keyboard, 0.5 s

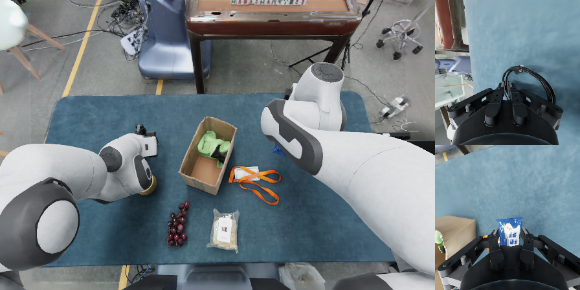R 237 714 336, -1 100 0, 98 1 -20, 50. L -298 847 391, -1 81 58, 3 58 -81, 9. Camera 880, 0 92 39, 100 0 0

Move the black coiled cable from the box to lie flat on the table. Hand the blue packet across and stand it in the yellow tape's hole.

R> x1 L> d1 r1 s1 z17
